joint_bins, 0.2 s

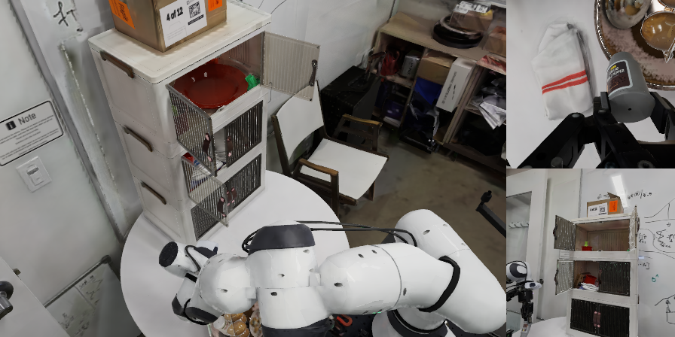R joints 64 69 -37 -104 30 136 33, 482 152 178, -16 -46 -87, 30 82 -49, 41. Camera 5 539 1357, 48 -50 -72, -72 -69 0

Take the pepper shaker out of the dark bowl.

128 128 128 128 128 128 128 2
